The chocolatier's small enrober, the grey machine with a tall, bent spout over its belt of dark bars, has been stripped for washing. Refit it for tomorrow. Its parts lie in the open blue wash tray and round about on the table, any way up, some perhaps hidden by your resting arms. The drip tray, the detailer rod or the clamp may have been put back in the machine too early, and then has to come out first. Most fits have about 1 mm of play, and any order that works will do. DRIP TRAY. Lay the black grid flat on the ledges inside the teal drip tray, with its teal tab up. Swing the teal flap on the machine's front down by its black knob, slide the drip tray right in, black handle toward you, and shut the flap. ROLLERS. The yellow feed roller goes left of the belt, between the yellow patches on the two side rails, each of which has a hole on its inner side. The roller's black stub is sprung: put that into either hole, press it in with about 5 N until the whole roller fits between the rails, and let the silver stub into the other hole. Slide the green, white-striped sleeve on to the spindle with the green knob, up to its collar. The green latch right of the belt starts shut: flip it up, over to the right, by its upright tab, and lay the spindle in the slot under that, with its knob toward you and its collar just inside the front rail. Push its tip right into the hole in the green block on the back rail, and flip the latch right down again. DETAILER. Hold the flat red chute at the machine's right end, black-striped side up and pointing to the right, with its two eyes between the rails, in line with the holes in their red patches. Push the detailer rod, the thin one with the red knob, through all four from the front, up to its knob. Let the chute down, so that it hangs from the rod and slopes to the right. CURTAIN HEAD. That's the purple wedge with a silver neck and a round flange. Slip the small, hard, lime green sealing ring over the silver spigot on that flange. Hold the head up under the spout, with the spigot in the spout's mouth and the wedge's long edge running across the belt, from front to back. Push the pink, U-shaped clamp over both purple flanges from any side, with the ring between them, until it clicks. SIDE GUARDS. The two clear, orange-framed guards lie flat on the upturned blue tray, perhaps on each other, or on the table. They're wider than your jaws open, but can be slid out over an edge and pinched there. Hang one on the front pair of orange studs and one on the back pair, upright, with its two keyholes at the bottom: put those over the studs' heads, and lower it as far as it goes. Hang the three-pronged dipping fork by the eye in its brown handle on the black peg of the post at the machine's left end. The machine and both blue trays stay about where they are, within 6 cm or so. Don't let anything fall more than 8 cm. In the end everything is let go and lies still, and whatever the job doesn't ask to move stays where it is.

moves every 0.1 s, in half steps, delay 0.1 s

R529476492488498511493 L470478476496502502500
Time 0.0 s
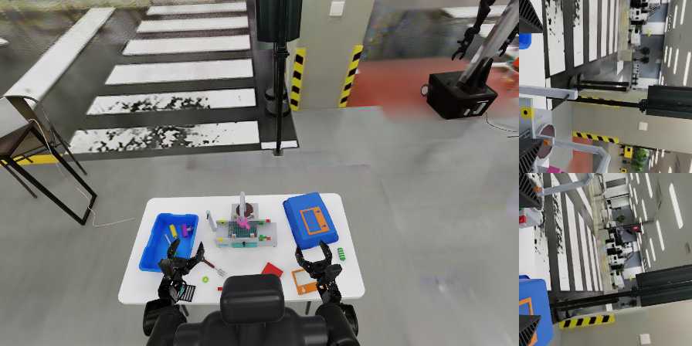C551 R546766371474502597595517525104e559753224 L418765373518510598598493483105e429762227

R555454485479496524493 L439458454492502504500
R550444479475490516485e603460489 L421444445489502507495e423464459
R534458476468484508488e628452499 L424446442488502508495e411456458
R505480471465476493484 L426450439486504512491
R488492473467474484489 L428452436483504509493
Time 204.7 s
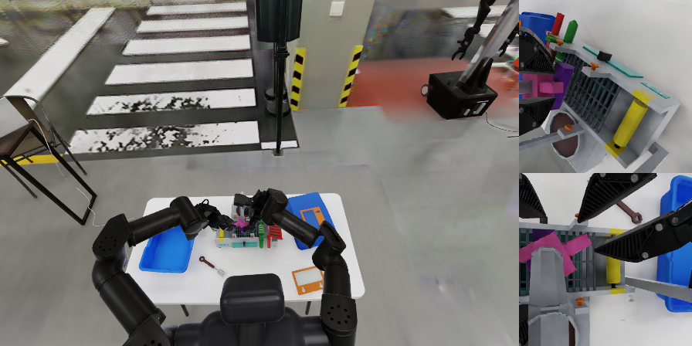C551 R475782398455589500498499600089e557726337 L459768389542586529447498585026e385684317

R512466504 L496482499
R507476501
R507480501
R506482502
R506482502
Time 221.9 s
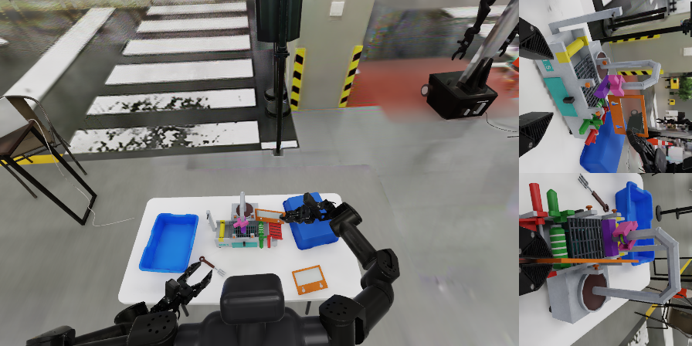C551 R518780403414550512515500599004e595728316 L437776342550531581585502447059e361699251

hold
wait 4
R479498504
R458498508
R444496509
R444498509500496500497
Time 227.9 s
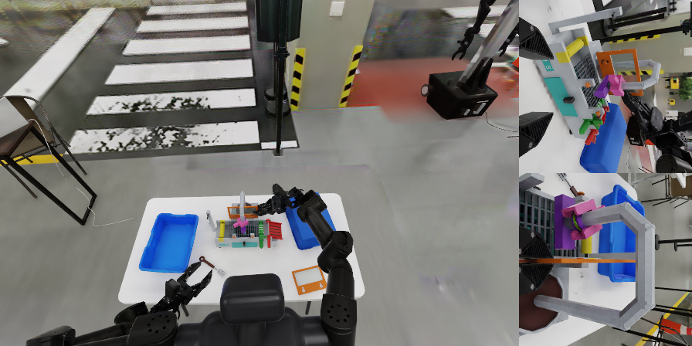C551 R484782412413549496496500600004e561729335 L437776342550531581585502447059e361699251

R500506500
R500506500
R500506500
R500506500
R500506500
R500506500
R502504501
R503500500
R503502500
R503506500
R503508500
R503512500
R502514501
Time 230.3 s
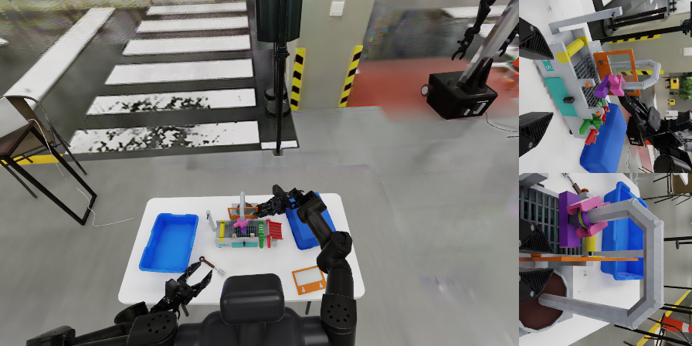C551 R485784412413550497497500600017e560729335 L437776342550531581585502447059e361699251

hold
hold
R520490501
R537480501
R532482502
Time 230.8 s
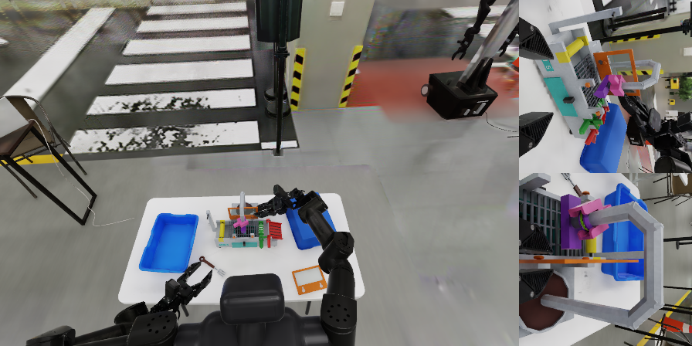C551 R489783413413550498497500600017e563729334 L437776342550531581585502447059e361699251

R522484502
R520484501
R523484503
R519484502
R514486501
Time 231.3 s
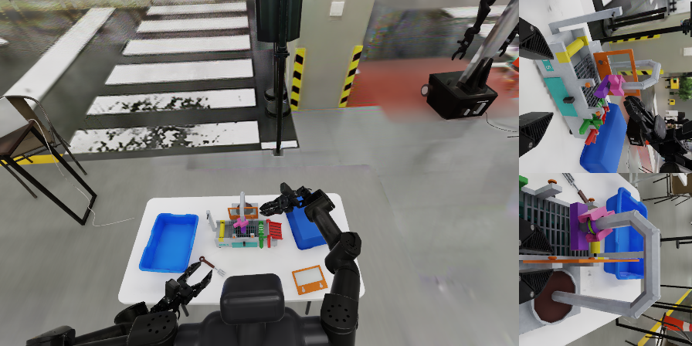C551 R494780412413550497497500600017e568728333 L437776342550531581585502447059e361699251

R512488502
R510488503
R512488502
R513488503
R508490503
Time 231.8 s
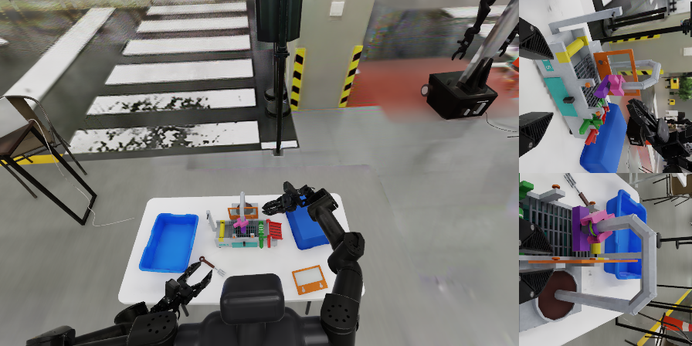C551 R498778413413550497497500600017e571727332 L437776342550531581585502447059e361699251

R500494503
R499496502
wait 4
R521510481495514496507
R529514467495518493507
R546532432492524488506
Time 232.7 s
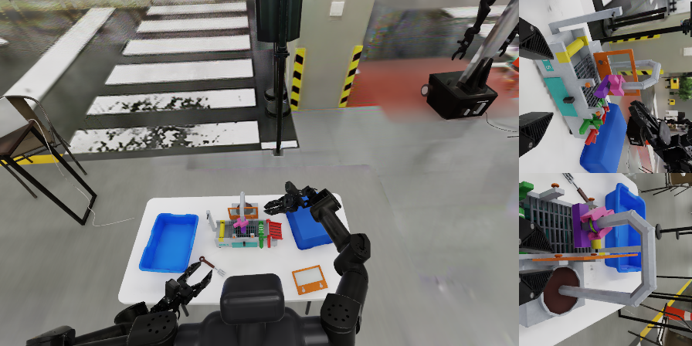C551 R503779411415552504506502600022e581727326 L437776342550531581585502447059e361699251

R549538416489536488510
R565546401487540484508
R557544399488538486513
R557540402488540486509
R561544403487540484513
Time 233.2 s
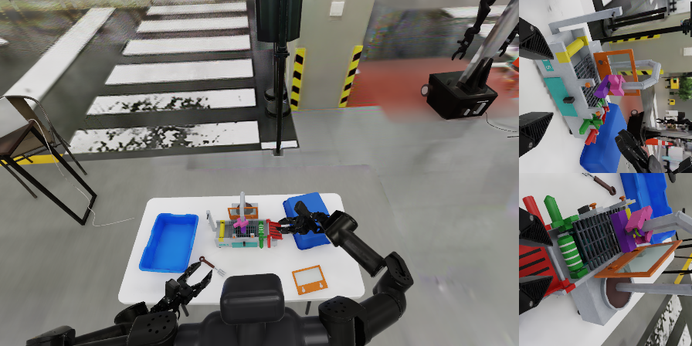C551 R521790389431565532549509587038e607722302 L437776342550531581585502447059e361699251

R560544405487540484510e551466420
R562546406486540486514e543460427
R565544406487542487510
R568544408488542486513
R563546404486540486509
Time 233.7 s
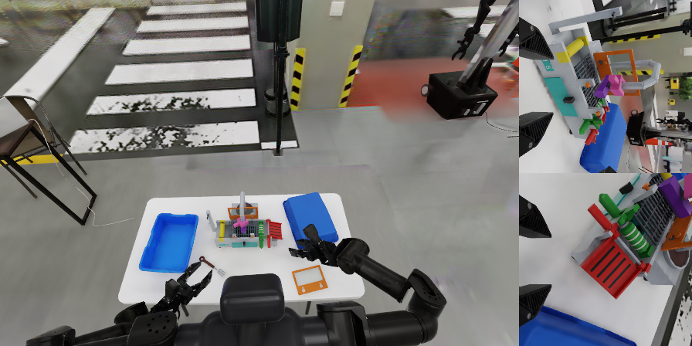C551 R537799370455576547578508562054e617711287 L437776342550531581585502447059e361699251

R563548404484542485507
R564548403484542485500
R564548403486542486500
R566548404486544486500
R535532436491524493500
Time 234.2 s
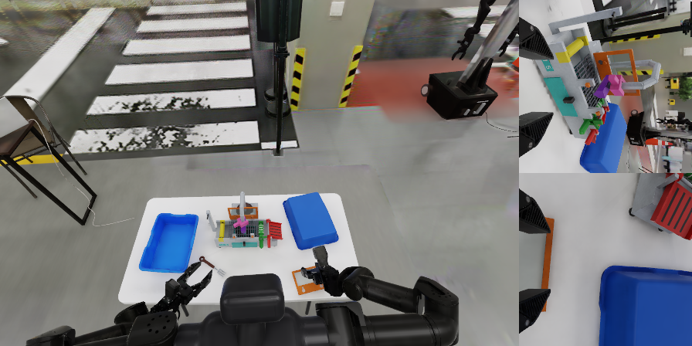C551 R556810348487585551597500524061e621701281 L437776342550531581585502447059e361699251

R507512472496504499500
hold
hold
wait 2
R491516524
R482530549
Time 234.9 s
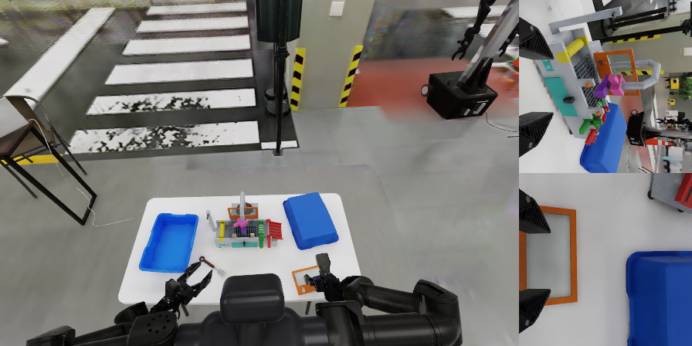C551 R555814347488587548597501523061e620704281 L437776342550531581585502447059e361699251

R488518544
R491516547
R485526552501498498500
R488516544
R493514538
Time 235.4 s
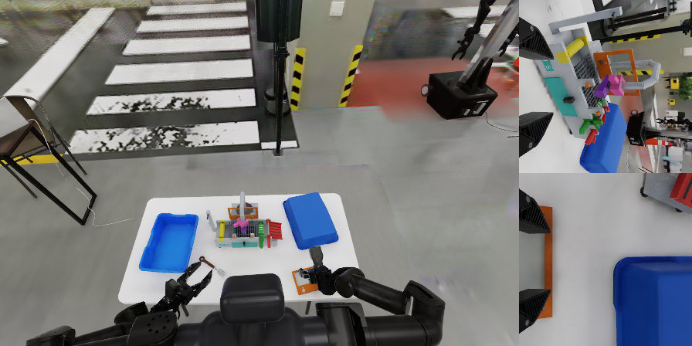C551 R551819356488586549597501524061e617716283 L437776342550531581585502447059e361699251

R491520537
R490518535
R496512528
R498514516
R499516507
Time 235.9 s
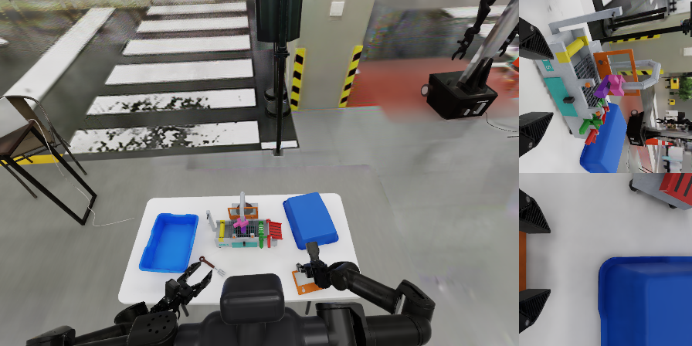C551 R549824363488586549597500523061e614724285 L437776342550531581585502447059e361699251

R500518503
R500516503
R500514500
R500514500
R500514500
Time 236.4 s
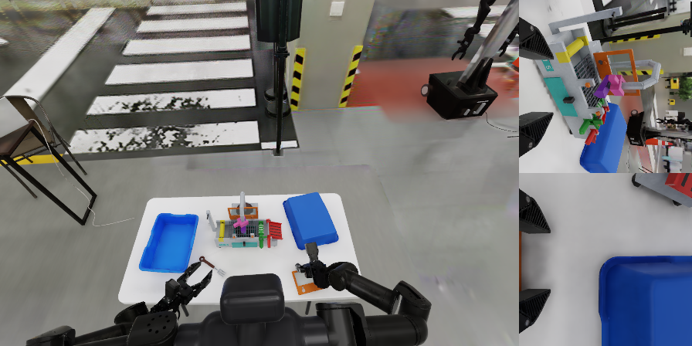C551 R549827363488586549597500524061e613726285 L437776342550531581585502447059e361699251

R500512500
R500506500
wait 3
R501504498
R501506498
R501506498
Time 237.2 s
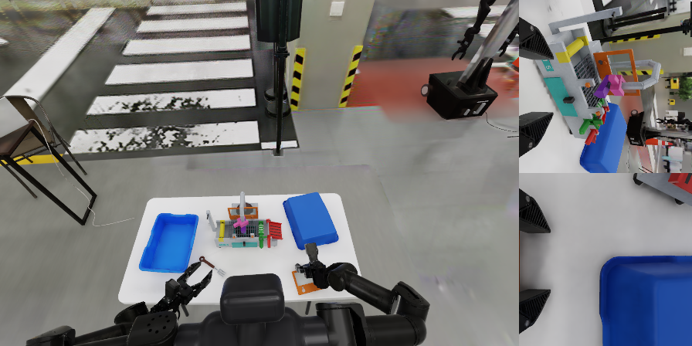C551 R549828364488586550597500523062e613727285 L437776342550531581585502447059e361699251

R502506497
R502504497
R502504497
R502506497
R502506497
R502504494
R502504494
R506502479
R510500462
R512500453
R509502453
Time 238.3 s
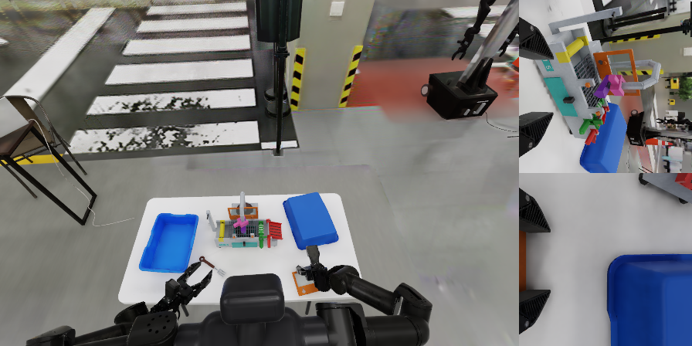C551 R551828359488586550597500523063e614724283 L437776342550531581585502447059e361699251

R509502456
R509502453
R509502453
R509502453
R505478468499494494500
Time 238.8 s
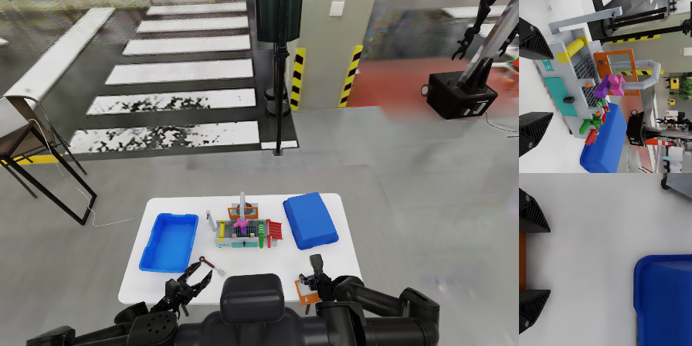C551 R554827347488586549597499524062e617717280 L437776342550531581585502447059e361699251

R501454483503490490500
R495452481513482480500
R496464466520474468500
R493484438519466459500
R493490431522462456500
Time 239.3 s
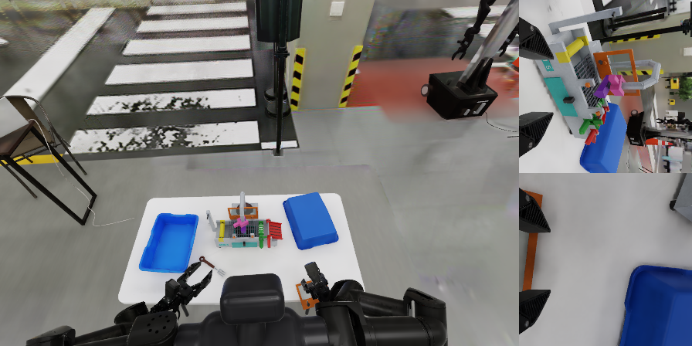C551 R555819340501578562584466542062e618716278 L437776342550531581585502447059e361699251

R490494426522462456500
R492496423520464455500
R494494424522464453500
R493494425522462453500
R494498424520462455500
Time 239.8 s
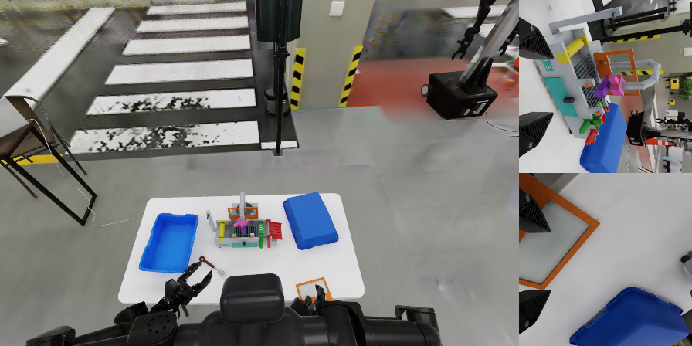C551 R555816325507561579547428551062e615724272 L437776342550531581585502447059e361699251

R497496426522462453500e480542451
R498498425522464453500e478540447
R501500422522466453500
R501502450511478473500
R502506478499494492500
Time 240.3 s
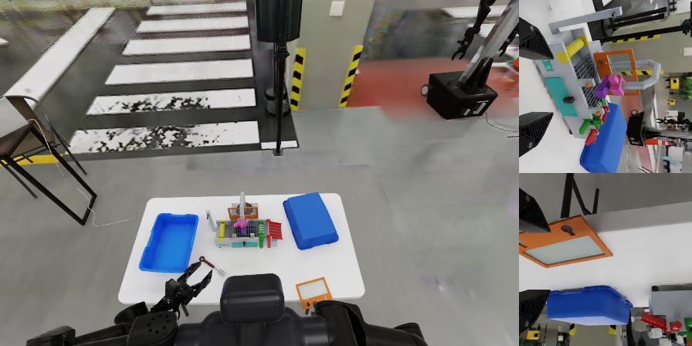C551 R555814309501543590501410543062e611733263 L437776342550531581585502447059e361699251

hold
hold
hold
hold
R499512502517500501490
R500524500533498500490
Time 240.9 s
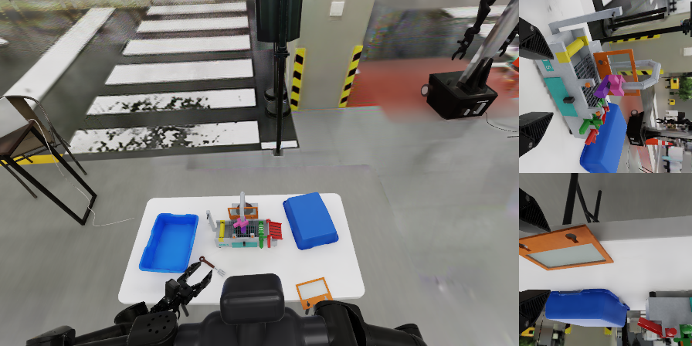C551 R554815310501534594502406534058e607737260 L437776342550531581585502447059e361699251

R508540493535498497486
R509540495537498496490e453546447
R509538495537498499489e445546441
R516540487534500496493
R512538497521500496485
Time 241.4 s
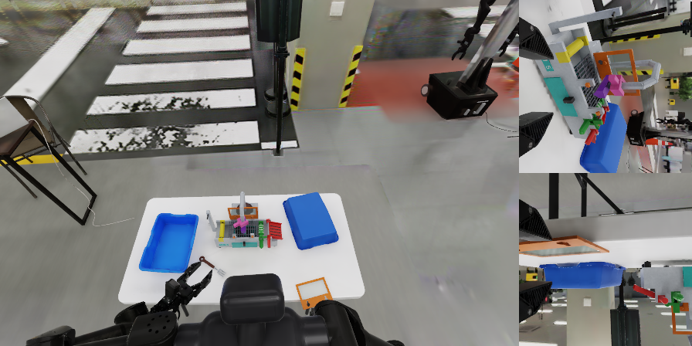C551 R554822310499503600502400503043e598746252 L437776342550531581585502447059e361699251

R509538502505502497488
R504520518502500497492e481508479
R500504533e489502479
R509502527
R503500515
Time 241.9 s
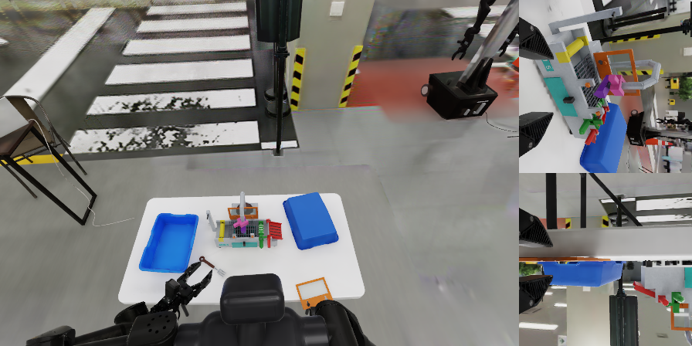C551 R555827314499500600500400500031e592750247 L437776342550531581585502447059e361699251

R497498513
R496498518e492498481
R498498519e490498477
R507502511
R503502512
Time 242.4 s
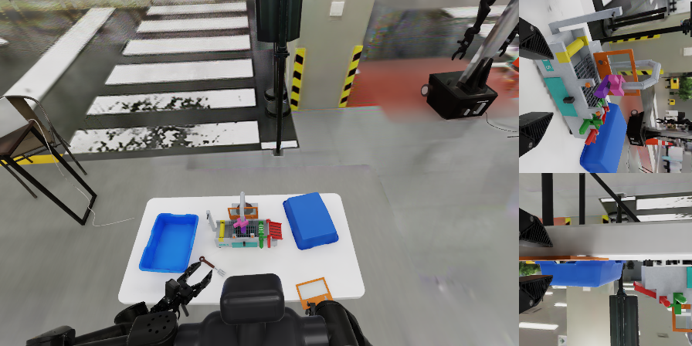C551 R555827318499500600500400500031e591750245 L437776342550531581585502447059e361699251

R499500514
R500498513e493500487
R499498507e494498485
R504502498
R501502498500500500469
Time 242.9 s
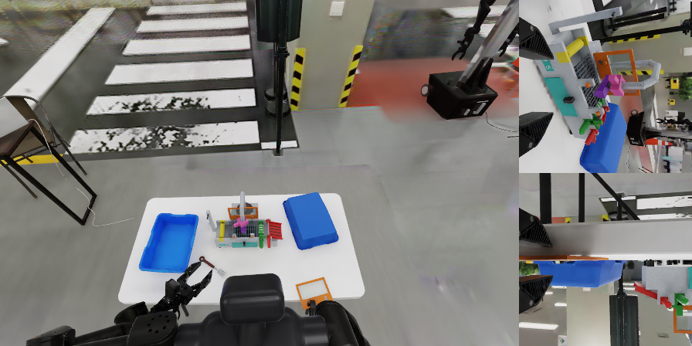C551 R554826320499500600501400500026e590750244 L437776342550531581585502447059e361699251

R501502498500500500469
R501500498500500500479
hold
hold
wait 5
R498468503 L535498505482484494488
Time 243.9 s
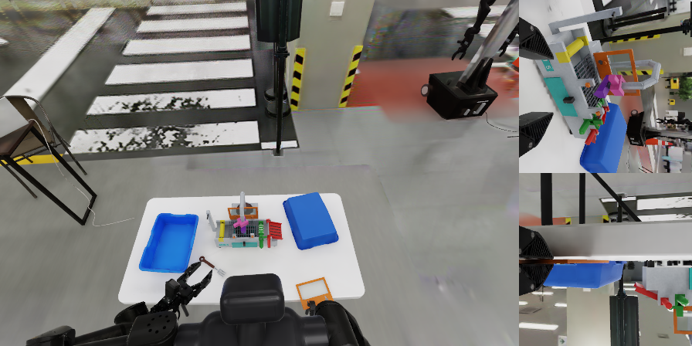C551 R555827320499500600500400500004e591749244 L437776342550531581585502447059e361700253

R493436505500498500497 L572496509466466488488
R474424517507490501497 L596480507472470468482
R456428526512482502497 L590482505480476451487
R436436539517474501497e514494514 L567498502489484443485
R422438550522468502497e509504525 L560500499498492438490
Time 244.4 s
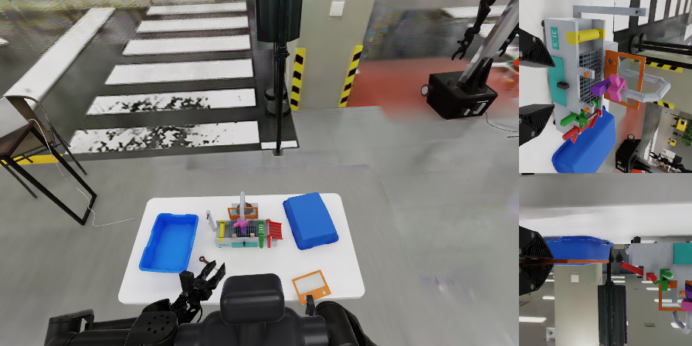C551 R546810325486492599501400492004e597745247 L455772345541534584589464472038e363711266

R421442555523466500497 L547508496504498437489
R418440558526464500497 L547508496510504436493
R417440557524466501497 L538510497514510437495e549596528
R418442555523466500497 L538508497517512440500e554594515
R419442553523466500497 L530508501520512442500
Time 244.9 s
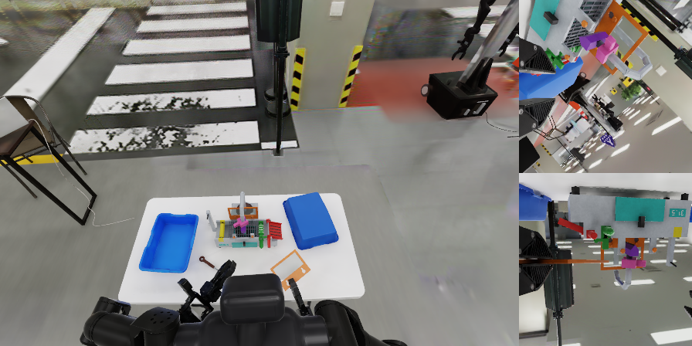C551 R524794338457472586508404473004e599747258 L466772345556495583551424461027e372732279

R420442556524466499497 L536502500525516443500
R420440556524464499497 L519502502517508465500e538550494
R421440558526464500497 L506502502508502483500e518526484
R420440559526466500497 L499506502
R418442558523466500497
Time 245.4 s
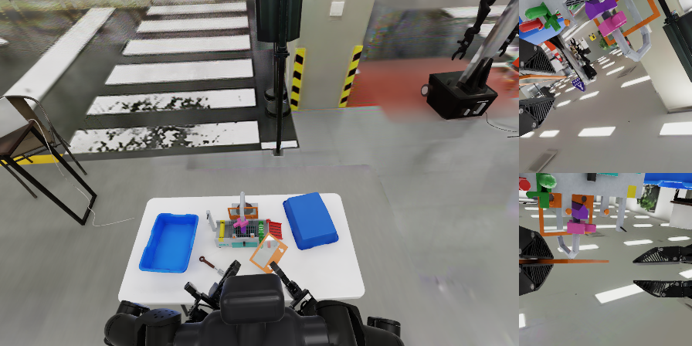C551 R502779352433456560519412457004e597749275 L471772345557471577528419449027e381744280

R420440556523466500497
R420440559526466500497
R453464540516482500497e470510548
R488488518506496499497e490506510 Le496500489
R500506500 Le496500489
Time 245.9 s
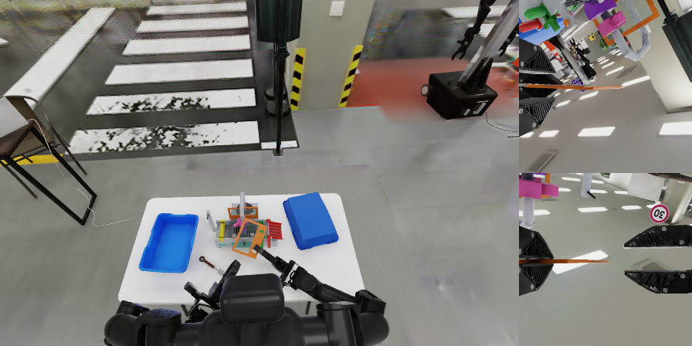C551 R488768361422449537530419450004e591752289 L471772345557472577528419449027e381744279

hold
hold
hold
hold
hold
hold
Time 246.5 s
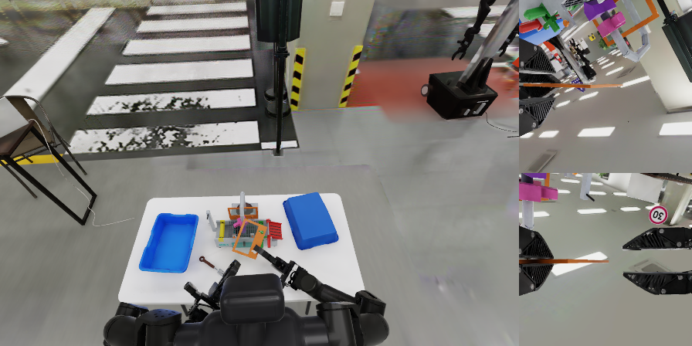C551 R488768361422449537530419450004e591752289 L470772345557472577528419449027e381745279

hold
L514494518
L525488533
L525482533501502498500
L520486526
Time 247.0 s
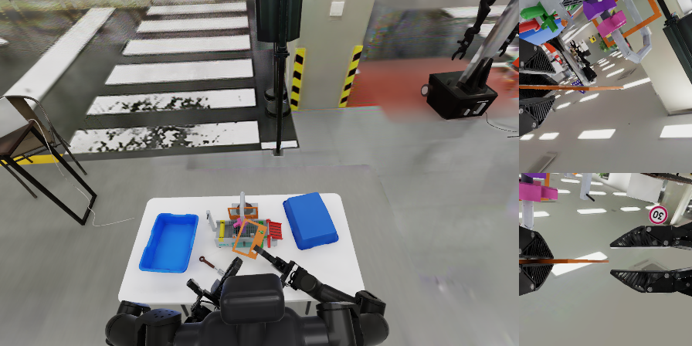C551 R488768361422449537530419450004e591752289 L474771350557472577528418450027e382745281

L517488524
L517488521
L513490516e504504498
L510492513e504504495
L507496511
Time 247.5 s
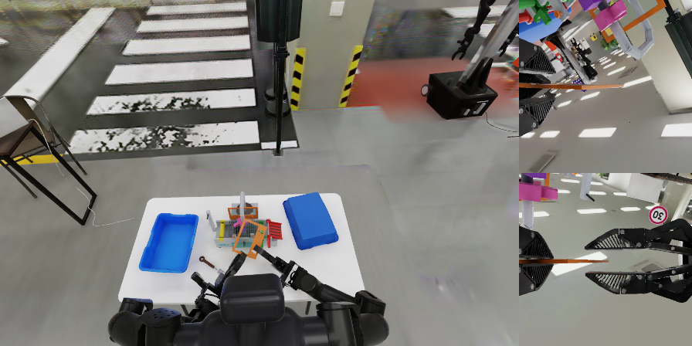C551 R488768361422449537530419450004e591752289 L477769355557472577528418450027e383746283

L510496510
L511494512
L510492513
L507496508
L503498502
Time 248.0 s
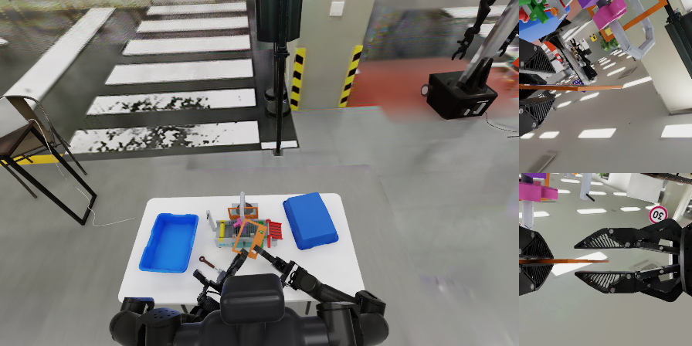C551 R488768361422449537530419450004e591752289 L479768357557472577528418450027e384746284

L502498501498500499474
L502498501498500499474
L502498501500500500482
hold
hold
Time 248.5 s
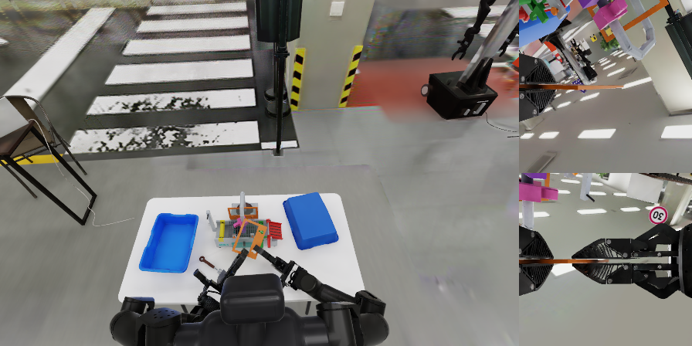C551 R488768361422449537530419450004e591752289 L479768357557473577528418450004e384746284

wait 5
R500500500500500500514
R500500500500500500514
R500500500500500500511
hold
hold
hold
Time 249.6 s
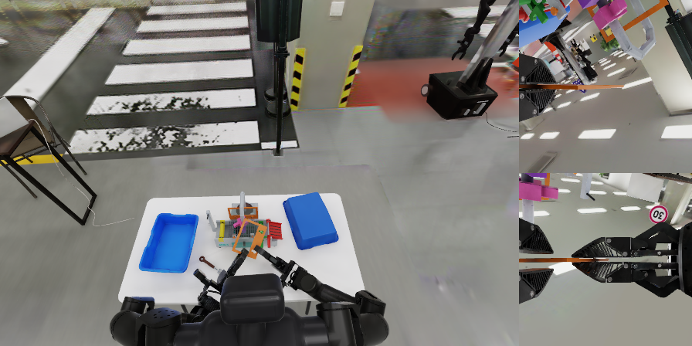C551 R488768361422449537530419450017e591752289 L479768357557473577528418450004e384746284

hold
R513510493
R527520488
R539530483
R541530481
R532528485
R527522488
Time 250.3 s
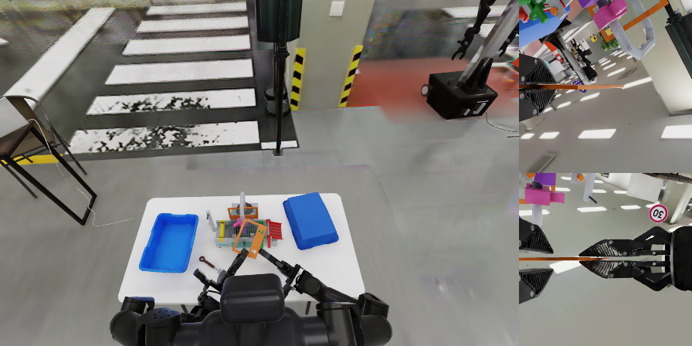C551 R496773358423448536530419450017e593751287 L479768357557473577528418450004e384746284

R523518490
R520516491
R515514491
R513512493
R513512493
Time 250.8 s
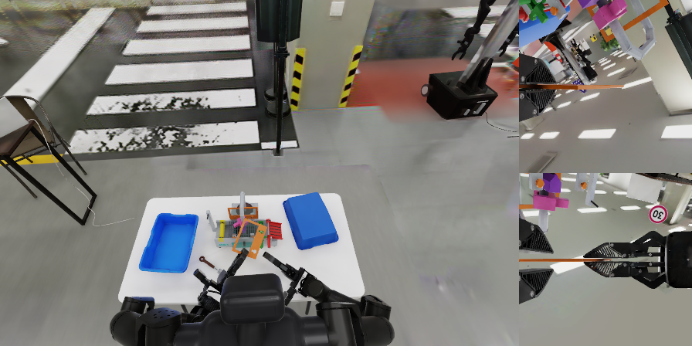C551 R500776355422448536530419450017e594750285 L479768357557473577528418450004e384746284

R515512494
R515512494
R511508496
R504506498
hold
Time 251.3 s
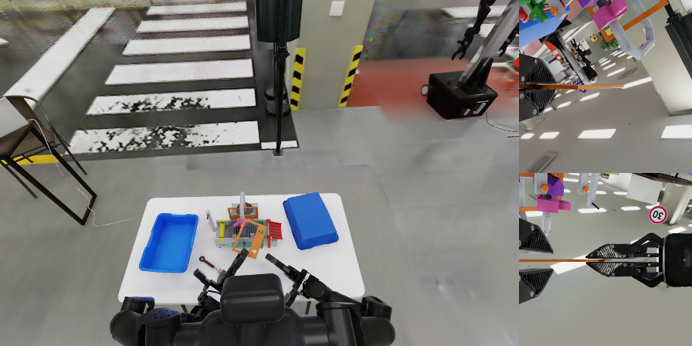C551 R502778355422449537530419450017e595750283 L479768357557473577528418450004e382744284

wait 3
R505500497476518511507 L489486507512514517497
R511498493454534522507 L479470517524528531497
R509496476446534529512 L464468530530530539497
R511492483445534531509 L469476526530530539497
R510490485444530532512 L468488528530530539497
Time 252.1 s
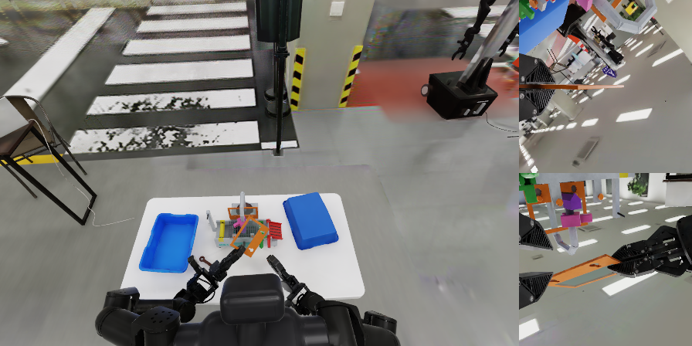C551 R505778354445458572536410474028e596750271 L475763360579477557533437430004e374732287

R510490485441526532509 L468494528530530539497
R510490485441520535513 L468500531532530540497
R510488485443516537509 L467504532532530540497
R511488486442512538512 L467514532530530539497
R510486485442506541509e519468456 L464520533530528539497
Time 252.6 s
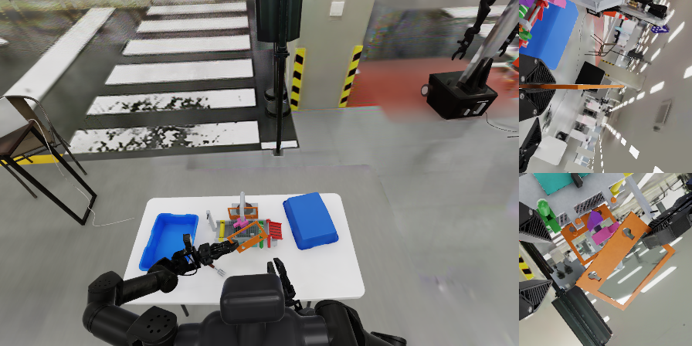C551 R508779350469494595562423515044e600746258 L468765364597498525524470408004e371720292

R511484486446500542513e530458468 L470530532529528538497e514494531
R514484488448498543510 L470536532529530538497e520502536
R513484490451492546508 L473542537525524530497
R510482490454488548500 L479544542520518523497
R513486490457484548500 L489542543510510513497
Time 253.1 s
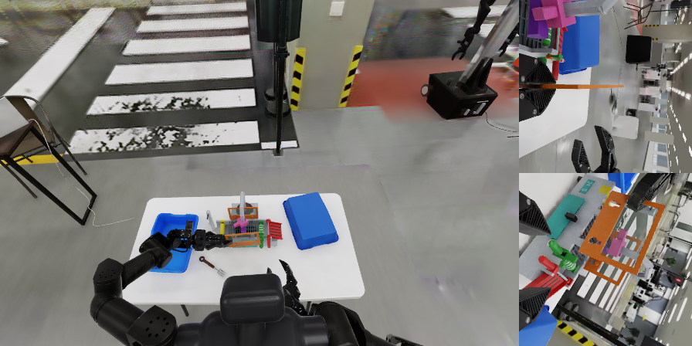C551 R510779346459527587583472548059e609733255 L461776371597524503504497400004e375720300

R513486490460480550500 L494536546505502507497
R512494497479488527500 L498522529
R510502503 L498508512
L499500504
hold
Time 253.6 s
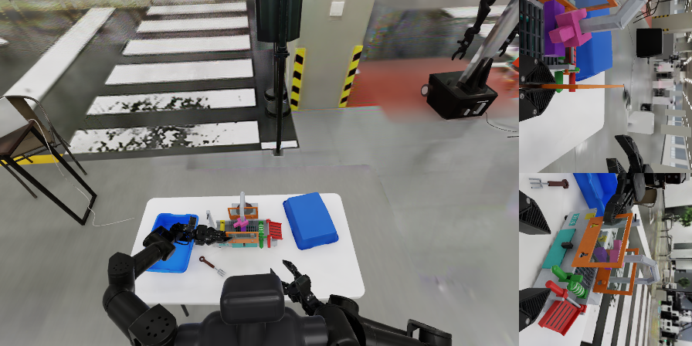C551 R512777344446531578582500557059e617720261 L461780377596527502502500400004e381723306

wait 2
L499498507
L497498513
L498498516
L498498516
L500500510
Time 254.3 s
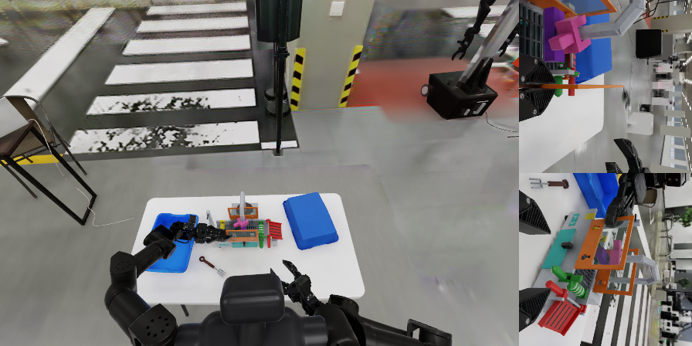C551 R512777344446531578582500557059e617720261 L460780379596527502503500400004e382723308

L500500510
L500500510
L499500514
L499500514
L500500513
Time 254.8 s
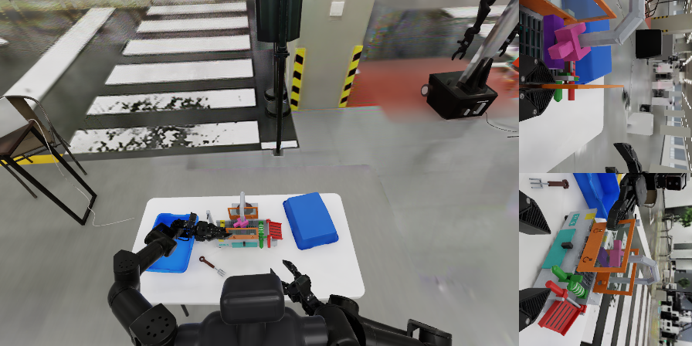C551 R512777344446531578582500557059e617720261 L460780382596527502503500400004e384724309

L499500507
hold
hold
hold
L499502502
hold
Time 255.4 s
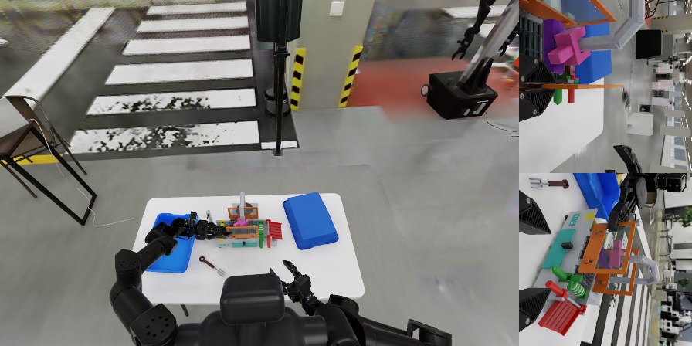C551 R512777344446531578582500557059e617720261 L460780383596527502502500400004e385725310

L499504502
L499508502
L499510502
L499510502
L500512500
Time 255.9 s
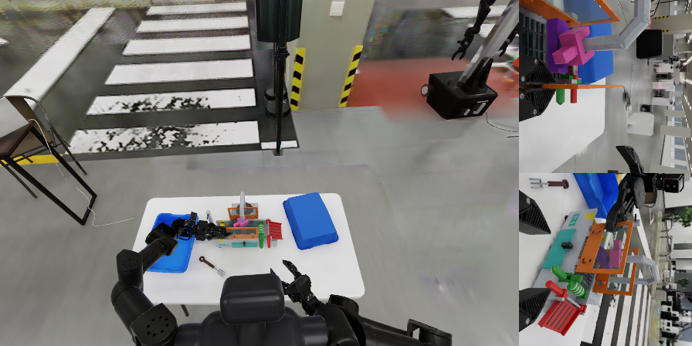C551 R512777344446531578582500557059e617720261 L460782383596527502503499400004e386726310

L500512500
L500508500
hold
hold
hold
